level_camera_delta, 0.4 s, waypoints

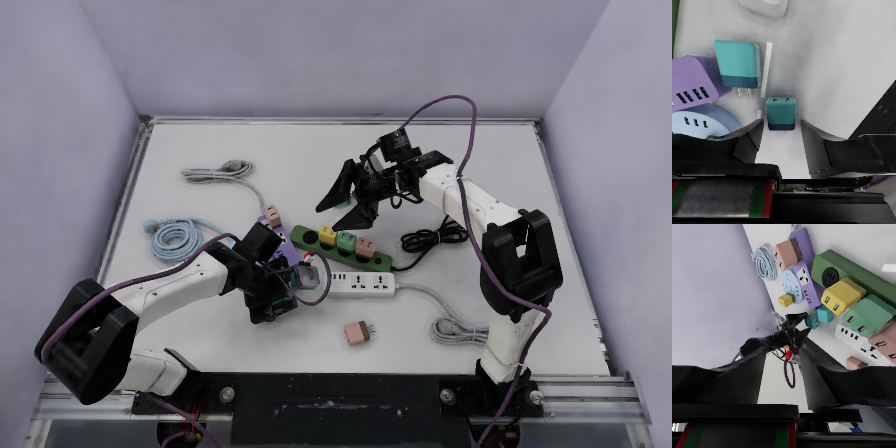R -16 754 484, -84 55 1, 53 81 -25, 52. L -149 909 353, 36 93 9, 26 -1 -97, 62. Camera 934, -1 85 52, 100 1 0

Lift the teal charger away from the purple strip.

R500500500500500500499 L501500501500500500497
